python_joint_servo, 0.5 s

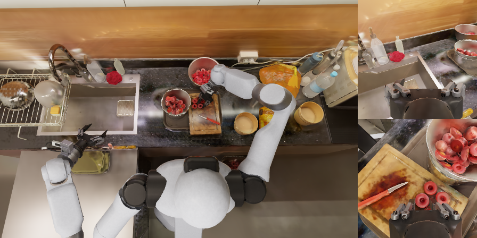R joints -135 -68 72 74 46 11 -61, 488 -92 48, -21 27 -94, 79 61 0, 34. L joints 134 -52 -112 -122 -51 33 49, 300 460 245, 76 -29 -58, -37 -93 -2, 90. Camera 14 58 1235, 31 -1 -95, -2 -100 0
right.servo_j([-2.358, -1.188, 1.259, 1.300, 0.798, 0.199, -1.065])
right.gripper.move(0.034)
left.servo_j([2.335, -0.909, -1.950, -2.134, -0.898, 0.581, 0.850])
left.gripper.move(0.090)

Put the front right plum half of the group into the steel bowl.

right.servo_j([-2.348, -1.185, 1.261, 1.301, 0.801, 0.198, -1.074])
right.gripper.move(0.026)
